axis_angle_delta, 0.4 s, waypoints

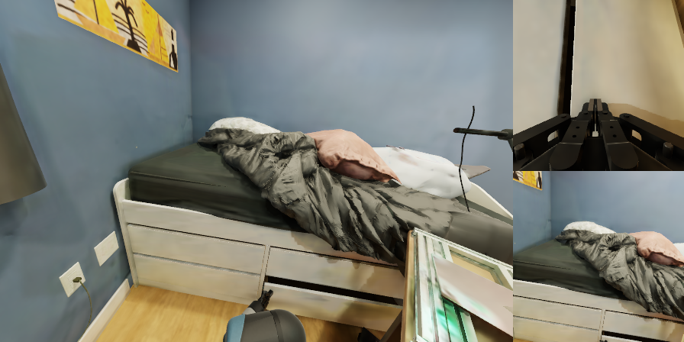R 535 -448 239, 7 -98 -17, -12 16 -98, 1. Camera 270 93 1141, 61 -71 -35, -73 -67 11

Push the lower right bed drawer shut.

position: 1.7 -2.4 -0.2; rotation: -0.01 0.51 -0.86 1.1; gripper: 0.0
